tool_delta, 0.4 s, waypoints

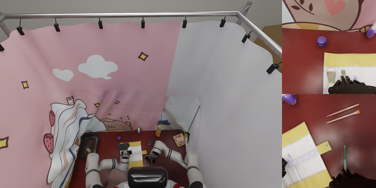R 70 1277 338, -12 99 4, 94 13 -31, 4. L -125 1301 426, -6 86 51, 99 0 11, 5. Camera 1316, 0 77 64, 100 0 0

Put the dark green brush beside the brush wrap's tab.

R500502522500500499496 L502500497500500500515
